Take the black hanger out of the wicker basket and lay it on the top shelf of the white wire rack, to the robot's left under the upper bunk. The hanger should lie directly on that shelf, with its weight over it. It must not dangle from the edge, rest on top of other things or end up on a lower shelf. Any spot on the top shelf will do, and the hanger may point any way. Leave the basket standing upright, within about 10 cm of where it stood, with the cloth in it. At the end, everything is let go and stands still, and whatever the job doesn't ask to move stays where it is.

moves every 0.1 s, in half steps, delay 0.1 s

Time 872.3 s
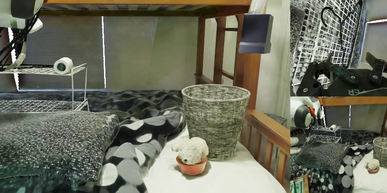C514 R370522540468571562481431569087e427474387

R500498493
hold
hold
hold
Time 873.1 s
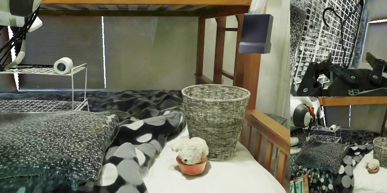C514 R370521538468572562481432570087e427474386

hold
hold
hold
hold
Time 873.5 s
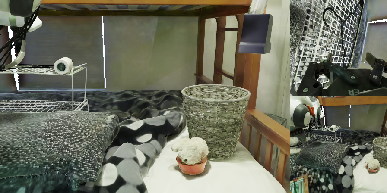C514 R370521538468572562481432570087e427474386

hold
hold
hold
hold
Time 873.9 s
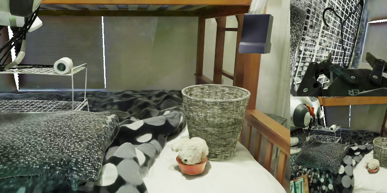C514 R370521538468572562481432570087e427474386

done
